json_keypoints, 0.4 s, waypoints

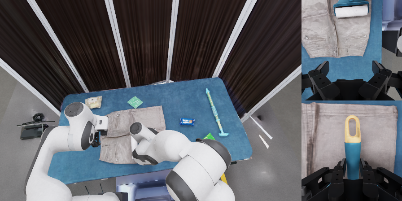R 348 -5 59, 1 -16 -99, -100 -7 0, 27. L 338 252 313, 1 1 -100, -100 -2 -1, 85. Camera 45 -36 1181, 50 0 -87, -4 -100 -2
{"right": {"points": [347.3, 13.8, 177.9, 371.9, -3.7, 59.4, 325.0, -7.2, 59.5]}, "left": {"points": [336.3, 251.8, 432.8, 285.3, 251.6, 312.1, 390.2, 253.3, 313.4]}}

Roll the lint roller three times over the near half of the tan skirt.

{"right": {"points": [351.7, -45.8, 176.4, 362.8, -67.4, 58.5, 342.9, -68.9, 58.6]}}
